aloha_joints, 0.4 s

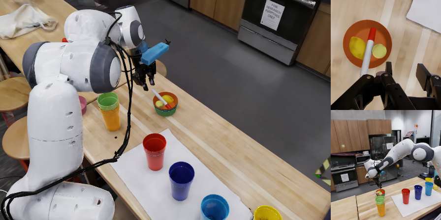R joints 29 27 -3 -96 -16 114 -58, 595 233 186, 0 -30 -96, -100 -3 1, 43. Camera -75 -370 972, 55 42 -72, 61 -79 0
[0.508, 0.468, -0.047, -1.667, -0.283, 1.984, -1.015, 0.48]

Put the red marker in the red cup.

[0.577, 1.000, -0.079, -0.904, -0.312, 1.647, -0.935, 0.48]
